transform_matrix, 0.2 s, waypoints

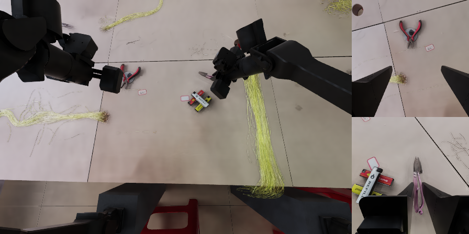R 502 -7 47, 27 52 -81, 89 -45 0, 12. L 418 358 171, 31 0 -95, -21 -98 -7, 86. Camera 200 106 531, 28 6 -96, 2 -100 -6
right matrix: 0.367 0.891 0.268 0.502 0.720 -0.454 0.525 -0.007 0.589 0.000 -0.808 0.047; gripper: 0.012
left matrix: 0.929 -0.208 0.306 0.418 -0.218 -0.976 0.000 0.358 0.299 -0.067 -0.952 0.171; gripper: 0.086

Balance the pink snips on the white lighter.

right matrix: 0.405 0.868 0.288 0.487 0.700 -0.497 0.514 -0.008 0.589 -0.006 -0.808 0.054; gripper: 0.000
